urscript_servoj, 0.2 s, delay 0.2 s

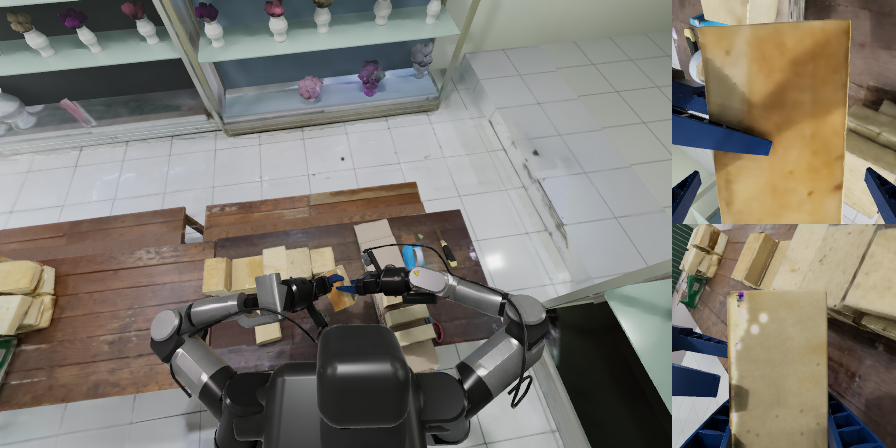R joints -74 -79 86 -117 27 -20 62, 332 -12 274, 10 87 -48, 51 -46 -73, 48. L joints -54 64 -39 -140 -112 -68 -10, 332 32 300, 31 -54 -78, -17 78 -61, 101. Camera 74 8 1259, 45 0 -89, -2 -100 -1
servoj([-1.2973, -1.3710, 1.5016, -2.0498, 0.4630, -0.3474, 1.0775]) # right
rq_move(135) # right
servoj([-0.9459, 1.1122, -0.6744, -2.4395, -1.9462, -1.1842, -0.1730]) # left
rq_move(1) # left

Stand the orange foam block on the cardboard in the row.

rq_move(246) # right
servoj([-0.9464, 1.1360, -0.6512, -2.4543, -1.9198, -1.1828, -0.1753]) # left
rq_move(0) # left
